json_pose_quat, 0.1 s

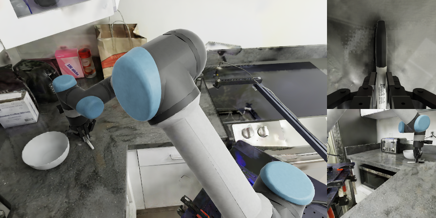R 712 141 24, 0 0 -100, -17 -99 0, 10. Camera 77 386 723, 46 -58 -67, -78 -62 0
{"arm": {"position": [0.712, 0.141, 0.024], "rotation": [0.002, -0.996, 0.086, 0.000], "gripper": 0.010}}

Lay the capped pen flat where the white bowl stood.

{"arm": {"position": [0.712, 0.141, 0.023], "rotation": [0.002, -0.996, 0.087, 0.001], "gripper": 0.027}}
